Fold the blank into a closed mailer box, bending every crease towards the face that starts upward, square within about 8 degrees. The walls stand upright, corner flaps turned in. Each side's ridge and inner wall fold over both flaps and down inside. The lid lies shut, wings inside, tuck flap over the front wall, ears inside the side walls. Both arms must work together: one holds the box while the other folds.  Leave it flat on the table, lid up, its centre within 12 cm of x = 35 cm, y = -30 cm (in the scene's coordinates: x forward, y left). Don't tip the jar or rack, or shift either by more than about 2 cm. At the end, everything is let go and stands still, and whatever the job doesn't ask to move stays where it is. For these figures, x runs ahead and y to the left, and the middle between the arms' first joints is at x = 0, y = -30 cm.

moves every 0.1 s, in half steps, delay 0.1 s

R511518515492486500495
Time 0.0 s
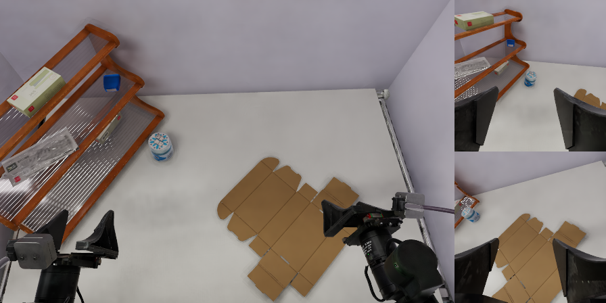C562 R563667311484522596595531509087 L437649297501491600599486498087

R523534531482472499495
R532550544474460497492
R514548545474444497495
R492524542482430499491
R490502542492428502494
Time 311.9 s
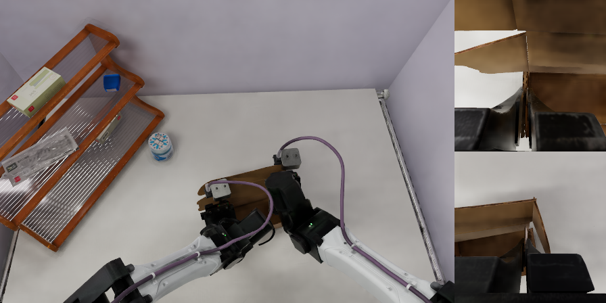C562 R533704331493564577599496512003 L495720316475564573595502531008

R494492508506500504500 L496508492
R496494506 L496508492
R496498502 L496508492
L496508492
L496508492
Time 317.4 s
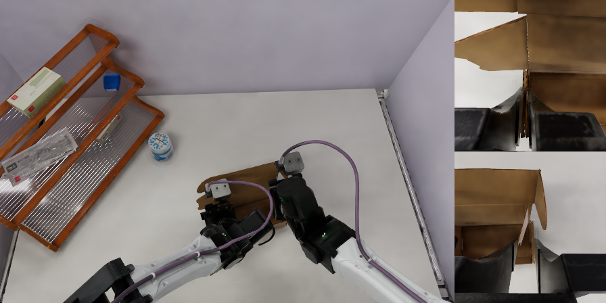C562 R535700327483563576597495525029 L495720316475564573595502531008

R512486511504488504500 L496508492
R512488507502486504500 L496508492
R510484504504486504500 L496508492
R504480502504488504500 L496508492
R498476500506490504500 L496508492
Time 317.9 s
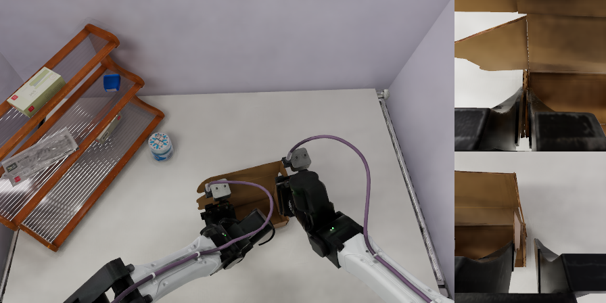C562 R539702329480564574596497528029 L495720316475564573595502531008

R494476500506492504500 L496508492
R488476497508494504500 L496508492
R484476497508496504500 L496508492
R480476495506498502500 L496508492
R478476495506498502500 L496506492
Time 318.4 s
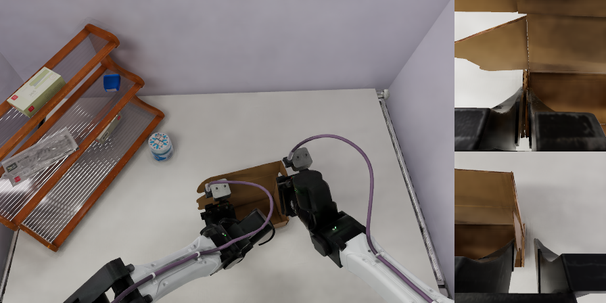C562 R539702329478564574595497531029 L495720316475564573595502531008

R482476497506498502500 L496508492
R490476500506500504500 L496508492
R494476502506502504500 L496508492
R494476502506502504500 L496508492
R494476502506502504500 L496508492
R494476502506502504500 L496508492
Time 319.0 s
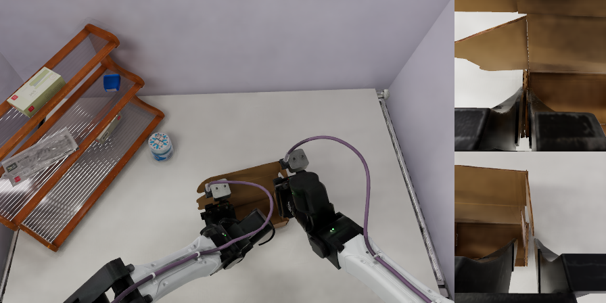C562 R537701329477564574595497532029 L495720316475564573595502531008

R494478502506502504500 L496508492
R496482504 L496506492
R498490504 L496508492
R498494504 L496508492
R498494504 L496508492
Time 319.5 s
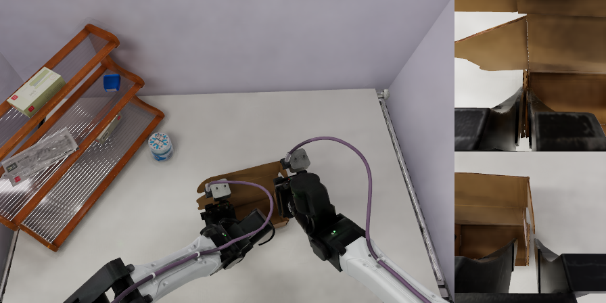C562 R536699328477562575595498531029 L495720316475564573595502531008

R498494504 L496508492
R498494504 L496508492
R498496504 L496508492
R498496504 L496508492
L496506492
L496508492
L496508492
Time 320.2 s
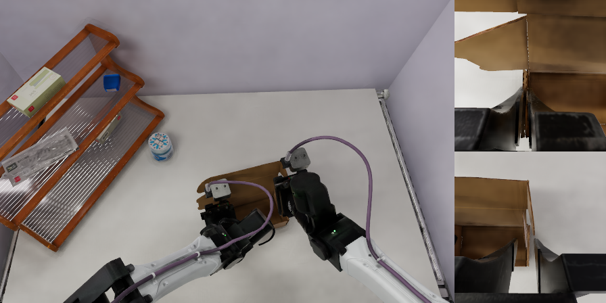C562 R536698329477561576595498531029 L495720316475564573595502531008

L496508492
L496506492
R490502498500504498500 L496506492
R482502495500510498500 L496508492
R482502495500510498500 L496508492
R488508495498510498500 L496508492
R500516496494508496500 L496508492
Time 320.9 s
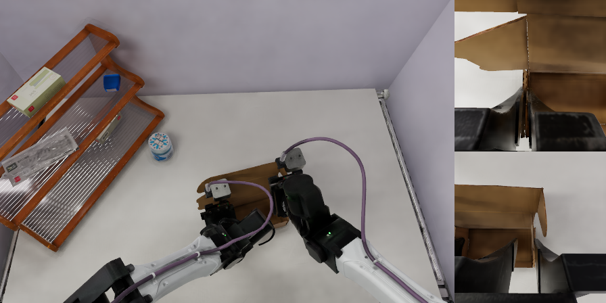C562 R533696328477559577595498530029 L495720316475564573595502531008

R500518496494506496500 L496506492
R494518494494504496500 L496508492
R498520492494504496500 L496508492
R500520492494504496500 L496508492
R510520496494504494500 L496508492
